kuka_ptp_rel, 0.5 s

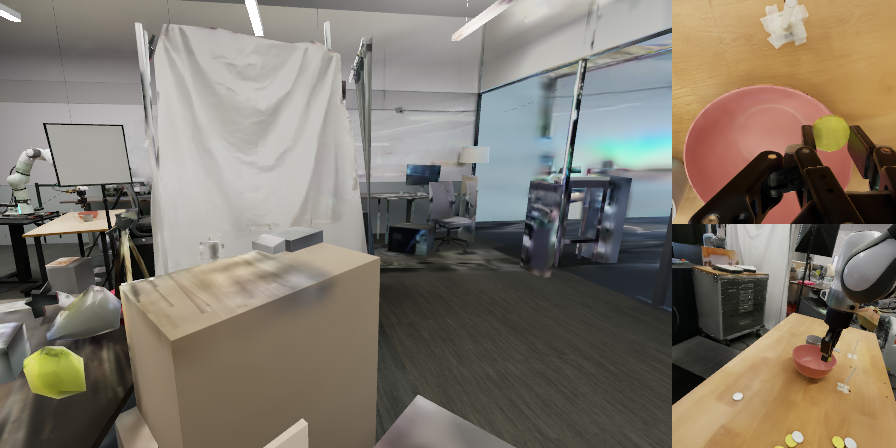R joints 18 26 -21 -118 12 143 -20, 594 -37 117, 1 -3 -100, -17 99 -3, 27. Camera 2899 -3476 615, 7 98 -20, 100 -7 0

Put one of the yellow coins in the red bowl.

PTP_REL {A1 -6.54, A2 13.98, A3 3.32, A4 14.28, A5 1.97, A6 -0.23, A7 -5.22}
GRIP(0.0)
